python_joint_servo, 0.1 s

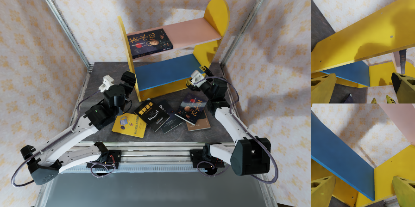R joints 4 68 41 20 -18 -45, 395 -224 273, 92 38 -13, 36 -65 67, 85. L joints -44 59 57 -12 -39 -76, 300 132 343, 97 -12 -20, 13 -42 90, 82. Camera -112 1 854, 48 0 -87, -1 -100 0
right.servo_j([0.062, 1.189, 0.719, 0.345, -0.320, -0.789])
right.gripper.move(0.085)
left.servo_j([-0.769, 1.035, 0.992, -0.206, -0.688, -1.320])
left.gripper.move(0.082)

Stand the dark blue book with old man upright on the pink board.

right.servo_j([0.081, 1.173, 0.876, 0.206, -0.427, -1.014])
right.gripper.move(0.082)
left.servo_j([-0.769, 1.135, 1.169, -0.122, -0.703, -1.481])
left.gripper.move(0.081)
